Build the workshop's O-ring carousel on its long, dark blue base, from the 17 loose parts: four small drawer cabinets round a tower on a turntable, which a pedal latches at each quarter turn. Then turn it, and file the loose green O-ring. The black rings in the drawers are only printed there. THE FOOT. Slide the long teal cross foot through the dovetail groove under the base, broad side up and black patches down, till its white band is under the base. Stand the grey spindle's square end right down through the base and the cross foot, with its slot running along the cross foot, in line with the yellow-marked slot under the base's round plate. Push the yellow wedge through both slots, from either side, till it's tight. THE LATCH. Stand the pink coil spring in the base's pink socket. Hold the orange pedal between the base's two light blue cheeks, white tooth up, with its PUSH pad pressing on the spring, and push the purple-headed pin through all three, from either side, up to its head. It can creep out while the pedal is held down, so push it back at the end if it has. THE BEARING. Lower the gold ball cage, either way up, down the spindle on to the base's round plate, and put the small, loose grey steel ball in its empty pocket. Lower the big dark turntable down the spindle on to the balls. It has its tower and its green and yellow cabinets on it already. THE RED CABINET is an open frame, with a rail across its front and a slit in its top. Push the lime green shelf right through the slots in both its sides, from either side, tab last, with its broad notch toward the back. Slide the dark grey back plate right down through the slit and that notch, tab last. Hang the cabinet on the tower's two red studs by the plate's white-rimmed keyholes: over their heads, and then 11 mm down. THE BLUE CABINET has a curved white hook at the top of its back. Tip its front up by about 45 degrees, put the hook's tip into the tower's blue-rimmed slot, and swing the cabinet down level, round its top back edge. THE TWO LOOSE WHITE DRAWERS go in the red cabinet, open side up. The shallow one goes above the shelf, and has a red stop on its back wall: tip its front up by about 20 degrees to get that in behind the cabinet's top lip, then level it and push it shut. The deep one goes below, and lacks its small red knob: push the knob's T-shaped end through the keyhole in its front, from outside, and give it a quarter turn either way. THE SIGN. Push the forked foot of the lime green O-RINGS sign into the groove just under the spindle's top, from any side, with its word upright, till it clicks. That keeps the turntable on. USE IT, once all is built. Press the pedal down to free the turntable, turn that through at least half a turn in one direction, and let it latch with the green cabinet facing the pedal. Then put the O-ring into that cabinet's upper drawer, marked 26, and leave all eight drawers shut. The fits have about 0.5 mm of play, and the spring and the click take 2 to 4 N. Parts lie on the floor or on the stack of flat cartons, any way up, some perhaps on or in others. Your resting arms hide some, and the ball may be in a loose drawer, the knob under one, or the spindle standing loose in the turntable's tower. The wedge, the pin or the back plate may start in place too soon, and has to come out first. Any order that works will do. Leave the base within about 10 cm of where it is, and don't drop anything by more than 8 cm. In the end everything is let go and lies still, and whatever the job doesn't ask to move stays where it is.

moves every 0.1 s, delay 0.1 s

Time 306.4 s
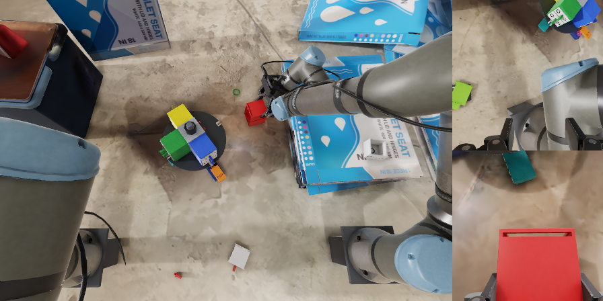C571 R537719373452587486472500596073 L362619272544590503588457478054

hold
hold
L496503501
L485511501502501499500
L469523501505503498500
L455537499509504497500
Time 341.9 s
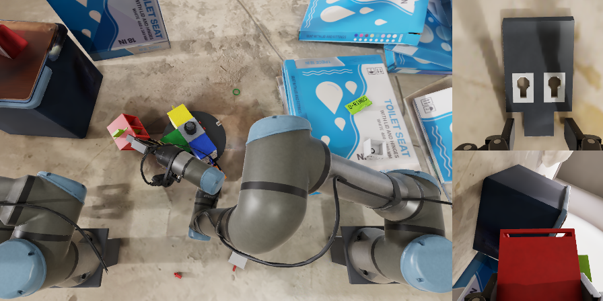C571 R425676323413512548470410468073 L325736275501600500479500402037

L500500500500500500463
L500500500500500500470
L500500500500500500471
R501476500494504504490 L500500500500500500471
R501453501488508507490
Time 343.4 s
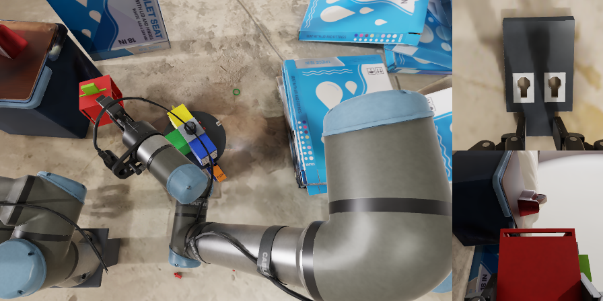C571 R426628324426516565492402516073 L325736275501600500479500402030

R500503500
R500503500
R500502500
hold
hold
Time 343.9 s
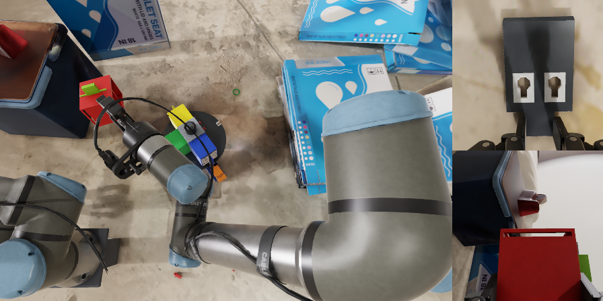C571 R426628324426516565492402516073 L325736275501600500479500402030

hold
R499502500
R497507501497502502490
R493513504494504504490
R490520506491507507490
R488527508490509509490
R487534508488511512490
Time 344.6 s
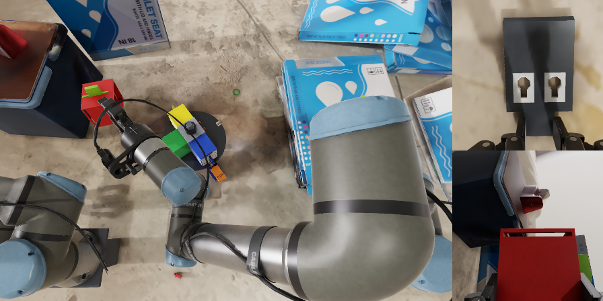C571 R423635326430517569501403526073 L325736275501600500479500402030

R486540509487512513490
R487545509486514515490
R488548509486515517490
R490551509486516519490
R492553508487516519490
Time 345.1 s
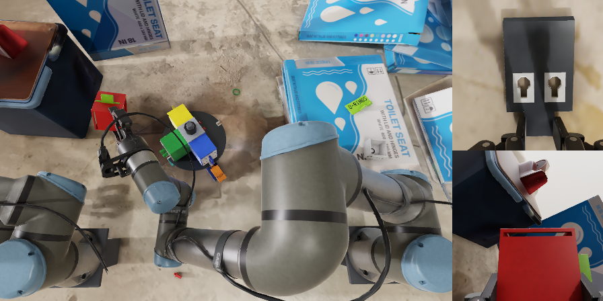C571 R417655330442518580532415542073 L325736275501600500479500402030

R496554507488516520490
R498553505490515520490
R501552504491515521490
R503550503492514520490
R505546502493513519490
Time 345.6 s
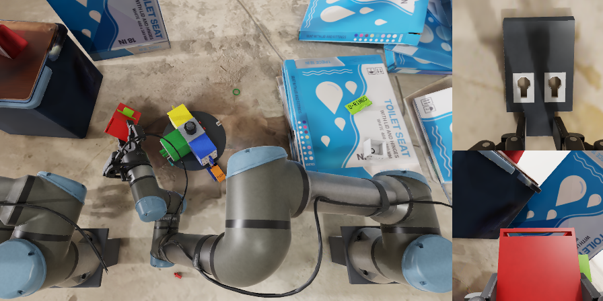C571 R416680332458516589567439542073 L325736275501600500479500402030

R506541501495511517490
R507536500496509515490
R507530500497507512490
R505521500498506509490
R503512500499504505490
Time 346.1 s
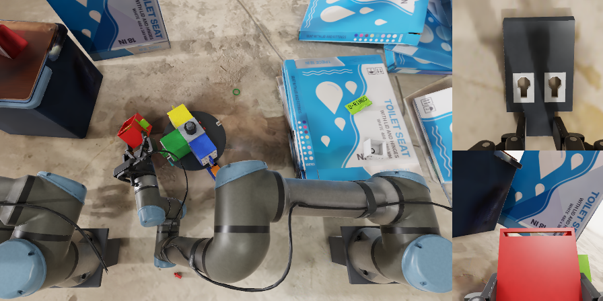C571 R419695332467513594584458535073 L325736275501600500479500402030

R501505500
hold
hold
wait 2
L503479501500499500490
L506458502500497499490
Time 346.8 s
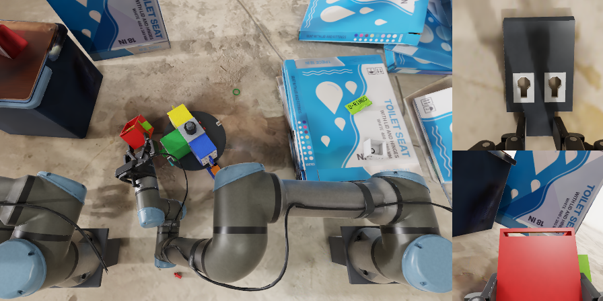C571 R420697332469513594585460534073 L325736275501600500479500402030

L519449507498491497490
L531456512496486495490
L541462515495483494490
L542462515496482494490
L542464514496482494490
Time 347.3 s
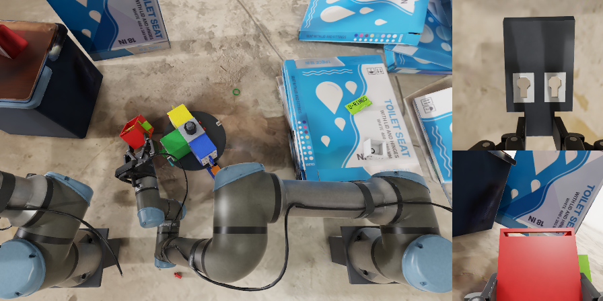C571 R420697332469513594585460534073 L337716279508600496497496400030

L542464515496482494490
L542464515495482494490
L542463515495481494490
L542463515495481494490
L542463515496482493490
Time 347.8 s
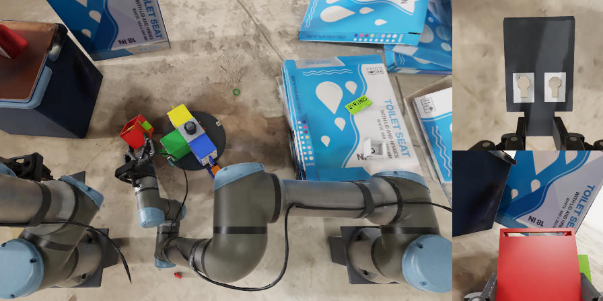C571 R420697332469513594585460534073 L356700286520598493526488404030

L542463516496482493490
L542463516496482493490
L542463516495482494490
L542463515496482494490
L527477510497488496490
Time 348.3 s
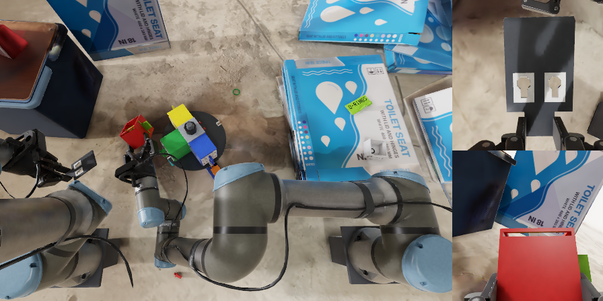C571 R420697332469513594585460534073 L378681294534594494552476418030

L511490504499495499490
hold
hold
hold
hold
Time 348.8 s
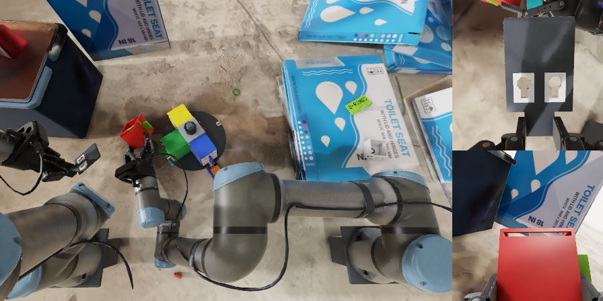C571 R420697332469513594585460534073 L380678295535594494556475421030

L501500501
L503499502499498499490
L506498503497495498490
L508497505495492497490
L511496506493490497490
L514495508491488497490
L517494509489486497490
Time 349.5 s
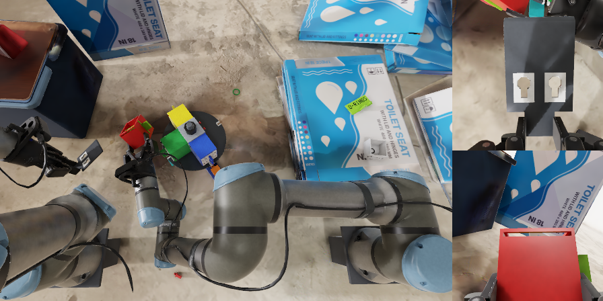C571 R420697332469513594585460534073 L385677297539592491564466431030

L518494509487485497490
L520494509486484497490
L522494509484483498490
L524493510483483499490
L524493509482483499490
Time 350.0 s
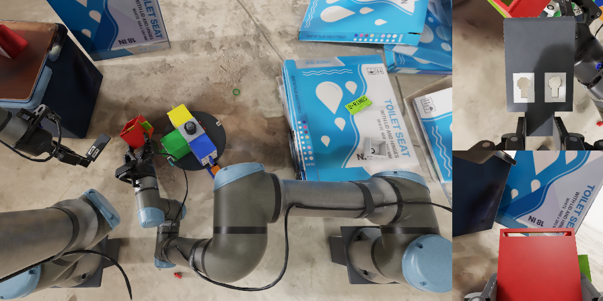C571 R420697332469513594585460534073 L394674301546587481577450459030

L525494509481483500490
L525494508480483501490
L526494507480484503490
L525494506481484504490
L524495505481485504490
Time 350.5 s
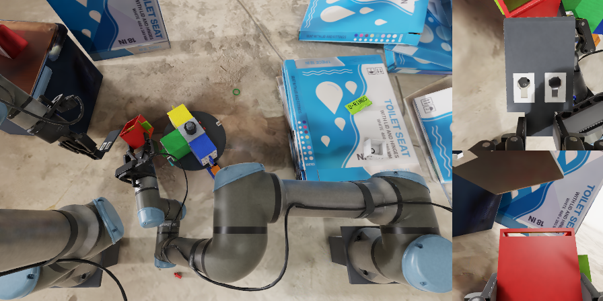C571 R420697332469513594585460534073 L405672305551580468584446497030

L522496504482487504490
L521496503483489505490
L519497503485490505490
L517497502487491505490
L514498502489493504490
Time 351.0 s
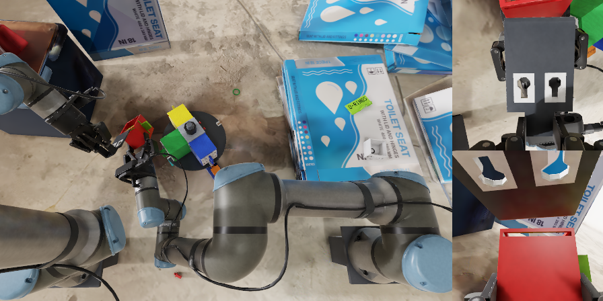C571 R420697332469513594585460534073 L414670306552575459586454524030

L510498501492495503490
L506499501495497502490
L502499500
hold
hold
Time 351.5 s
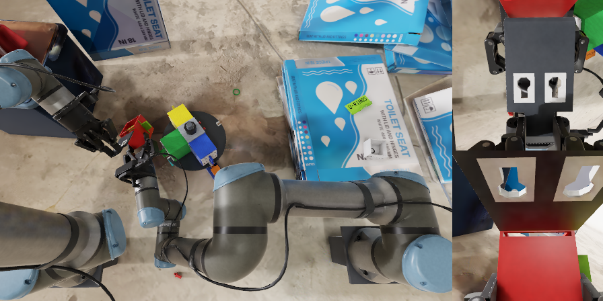C571 R420697332469513594585460534073 L417669307552573455585460533030

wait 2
L500501501
L500501502
L500501503
L500501503
L500501503
L500502503
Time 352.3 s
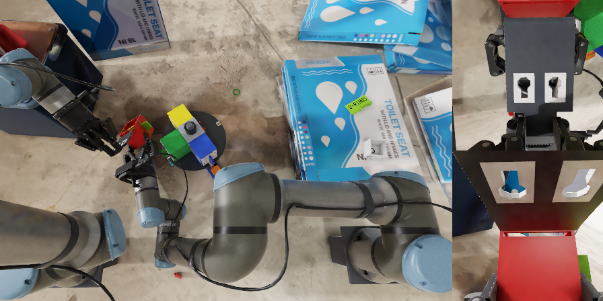C571 R420697332469513594585460534073 L417670308552573454585460533030

L500501502
L500501502499500500490
L500501502
L500501503
L500501502
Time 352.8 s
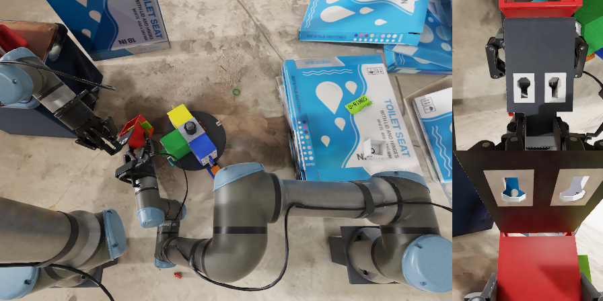C571 R420697332469513594585460534073 L417670309552572454585460534030

L500501503
L500501502500501499490
L500501503
hold
hold
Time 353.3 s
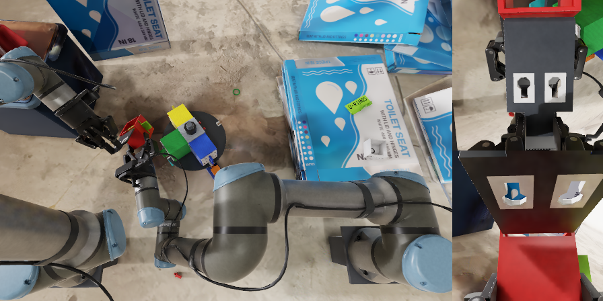C571 R420697332469513594585460534073 L417671310552572453585460533030

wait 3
L500501501
L500501501499500501490
L500502502
L500502502
L500502502
L500501503
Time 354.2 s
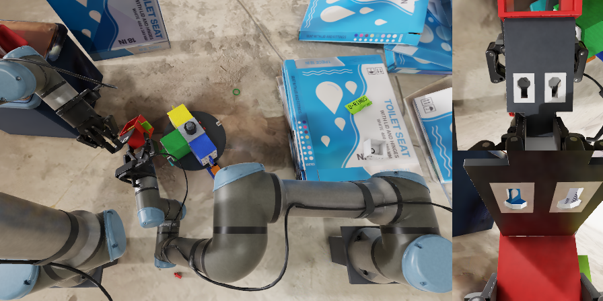C571 R420697332469513594585460534073 L417671311551572453586461533030

L500501502
L500501502
L500502502
L500502502
L500502502
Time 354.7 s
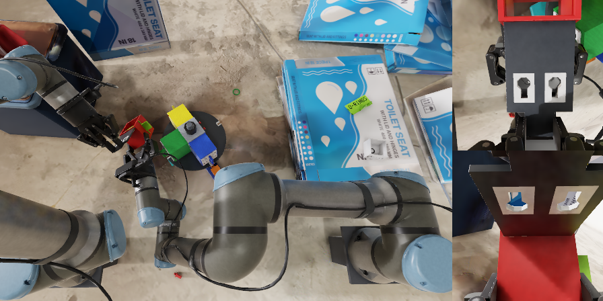C571 R420697332469513594585460534073 L417672312551572453586461533030

hold
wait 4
L500500501
L499500502499500499490
L499500503
L499500503498501499490
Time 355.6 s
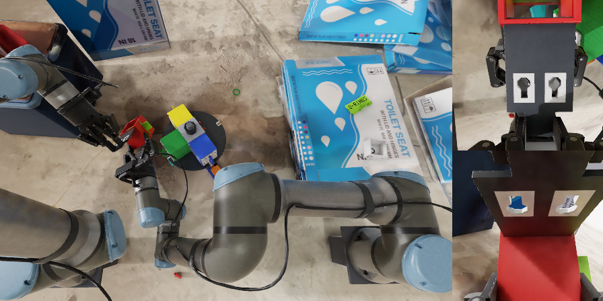C571 R420697332469513594585460534073 L417672312552571452586461534030

L499500503
L499500502
L499500501
L499501501
L500501502
L500502502
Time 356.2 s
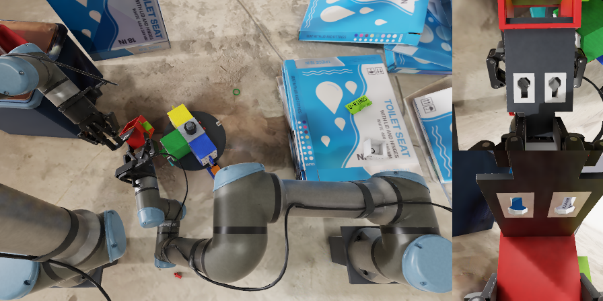C571 R420697332469513594585460534073 L416673313552570451586461534030

L500502503
L500502503
L500501502
L500501502
L500502502
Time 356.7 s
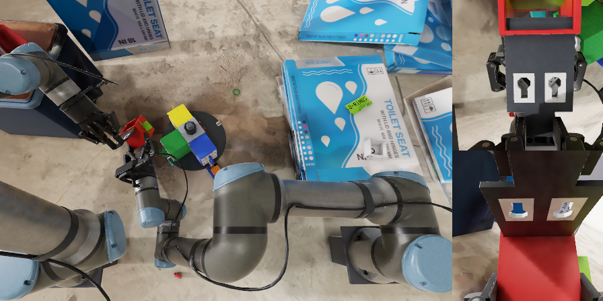C571 R420697332469513594585460534073 L416673314552570451586461533030

L500502503
L500502502
L500501502
L500501502
L500501502
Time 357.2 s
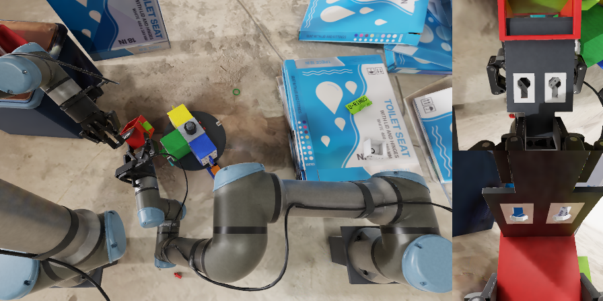C571 R420697332469513594585460534073 L416674315552570451586461533030

L500502502
L500502503
L500502503
L500501502
L500501502
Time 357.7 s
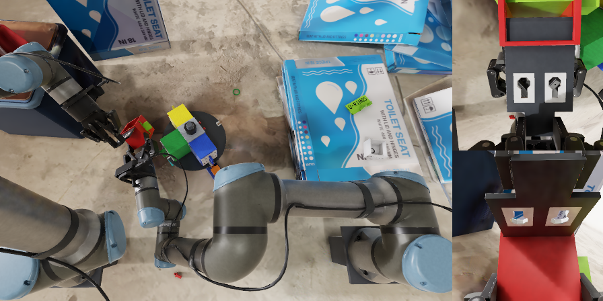C571 R420697332469513594585460534073 L416675316552570451586461533030

L500501502
L500502503
L500502503
L500502503
L500501502
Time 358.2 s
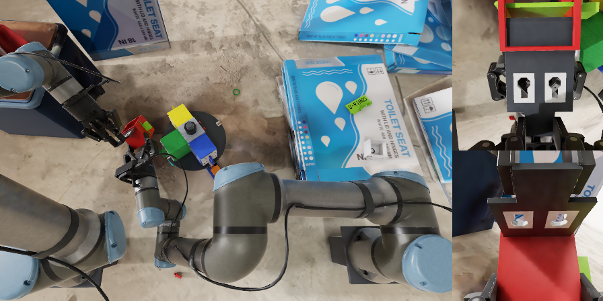C571 R420697332469513594585460534073 L416675317552570451586461533030

L500501502
L500501502
L500502502
L500502502
L500502503
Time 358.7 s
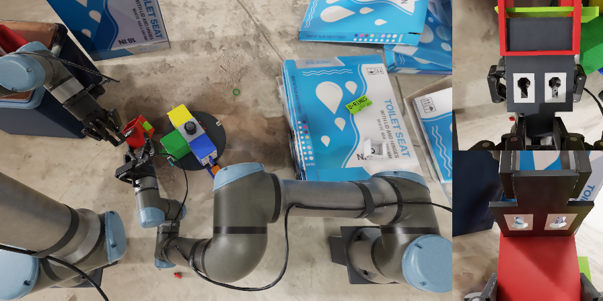C571 R420697332469513594585460534073 L416676318552570451586460533030

L500501503
L500501503
L500502502
L500502502
L500502502
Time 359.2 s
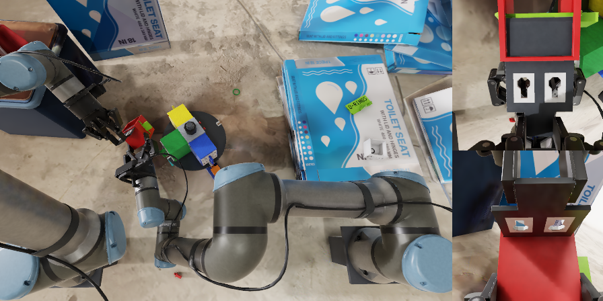C571 R420697332469513594585460534073 L416677319552570451586461533030

L500501502
L500501502
L500501502
L500502502
L500502503
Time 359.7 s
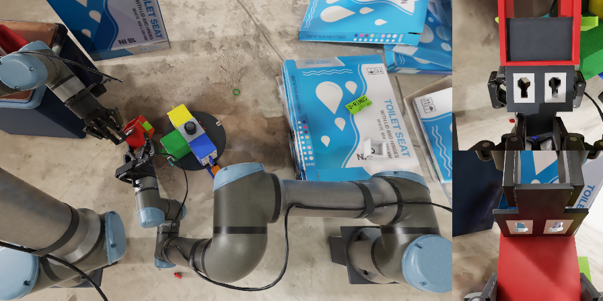C571 R420697332469513594585460534073 L416677320552570451586461533030

L500502503
L500501502
L500501502
L500502502
L500502503
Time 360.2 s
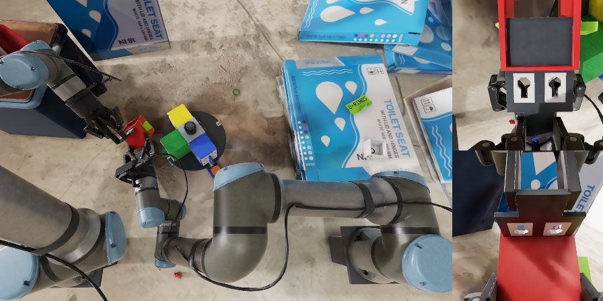C571 R420697332469513594585460534073 L416678321552570451586461533030

L500502503
L500501502
L500501502
L500501502
L500502502
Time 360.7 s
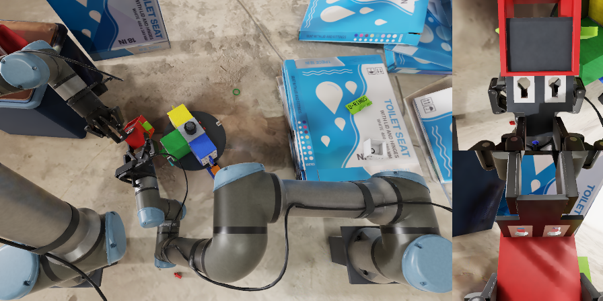C571 R420697332469513594585460534073 L416679322552570451586461533030

L500502502
L500502502
L500501503
L500502503
L500502503
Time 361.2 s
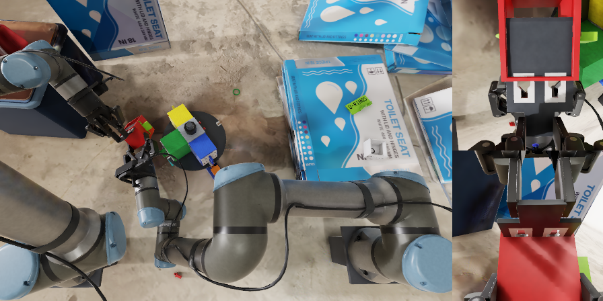C571 R420697332469513594585460534073 L416680323552570451586461533030

L500502502
L500501502
L500501502
L500502502
L500502502
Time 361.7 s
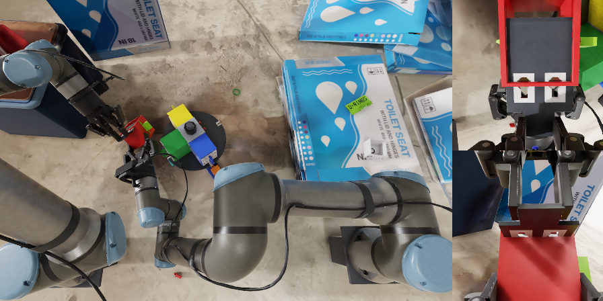C571 R420697332469513594585460534073 L416680324552570451586461533030

L500501502
L500501502
L500501502
L500502502
L500502502
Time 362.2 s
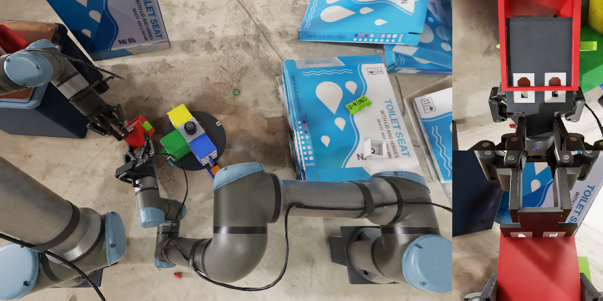C571 R420697332469513594585460534073 L416681325552570451586461533030

L500502503
L500502502
L500502502
L500501502
L500502503
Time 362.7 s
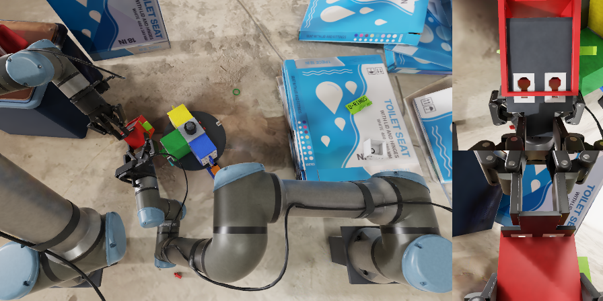C571 R420697332469513594585460534073 L416682326552570451586460533030

L500502503
L500502502
L500501502
L500501502
L500501502
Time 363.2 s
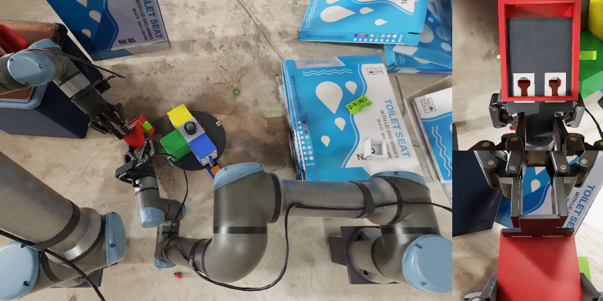C571 R420697332469513594585460534073 L416683327552570451586461533030

L500502502
L500502502
L500502503
L500501502
L500502502
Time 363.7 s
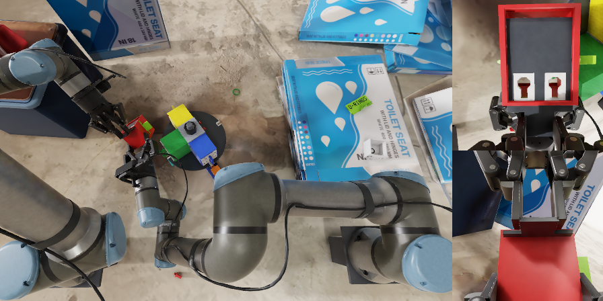C571 R420697332469513594585460534073 L416683328552570451586461533030

L500502502
L500502503
L500502503
L500502502
L500501502
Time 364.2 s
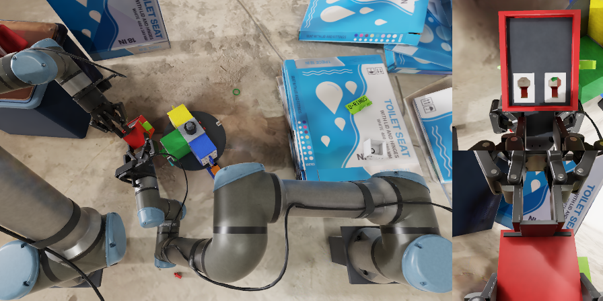C571 R420697332469513594585460534073 L416684329552570451586461533030

hold
hold
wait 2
L500500500500500500516
L500499500500500500516
L500499500500500500516
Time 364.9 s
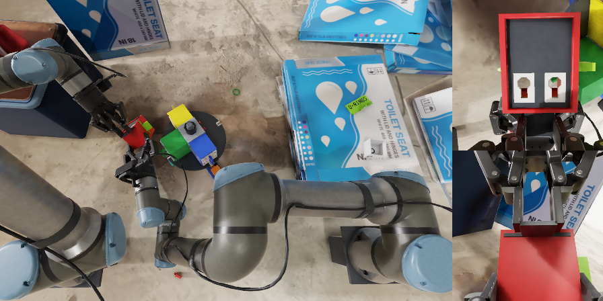C571 R420697332469513594585460534073 L416684329552570451586461533036

L500500500500500500509
hold
hold
L492489507
L484479514
L478471520
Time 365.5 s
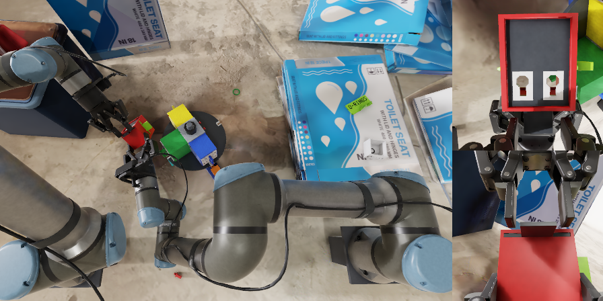C571 R420697332469513594585460534073 L414682331552570451586461533045

L478471520
L486481513
L494492505
hold
hold
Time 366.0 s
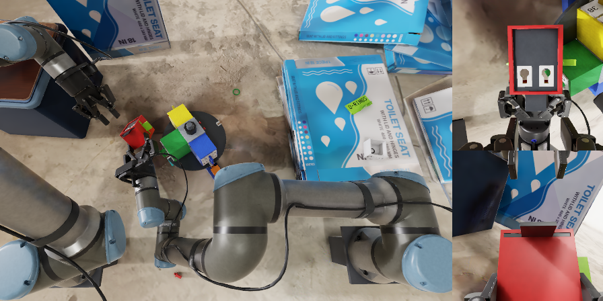C571 R420697332469513594585460534073 L408674337552570451586460533045

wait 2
R512483504498496495490
R523466508496493489490
R532451512495491485490
R531451513495491484490
R532452513495490484490
R532452512495490484490
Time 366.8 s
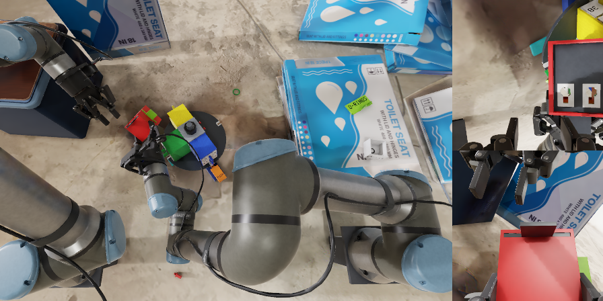C571 R432679337461527588569446548073 L408674336552570451586460533045

R532452512495491485490
R532452512495491484490
R532452513495491484490
R532452512495490484490
R532453512495491485490
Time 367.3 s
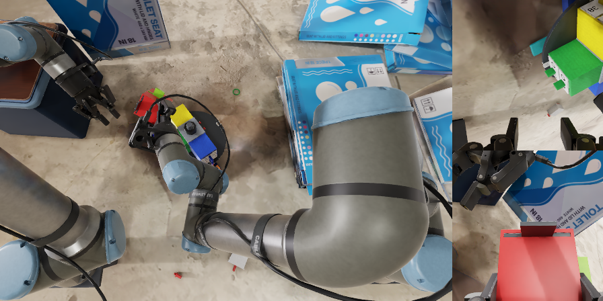C571 R445659342457543580548436560073 L408674336552570451586460533045

R533453512495491485490
R533453512495491484490
R533452512495490484490
R533453512495490484490
R532452512495491485490
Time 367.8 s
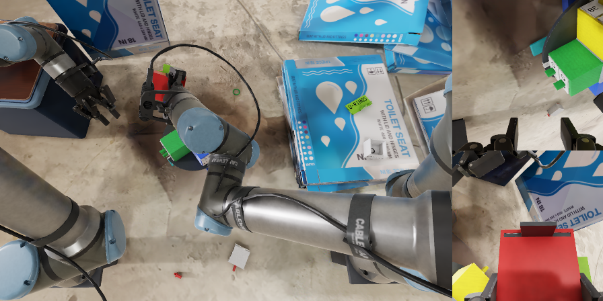C571 R462636348460561568518433571073 L408674336552570451586460533045

R520469508497494490490
R508486503499498496490
hold
hold
hold
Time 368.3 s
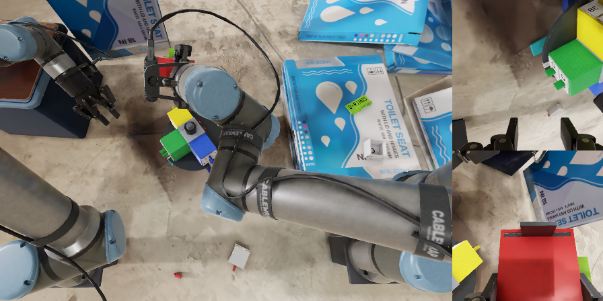C571 R467628350462566565509433574073 L408674336552570451586460533045

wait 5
R501505501499499499490
R503517505496496496490
R506535510492492491490
R510552515488488487490
R515565516485484485490
R522573516481482485490
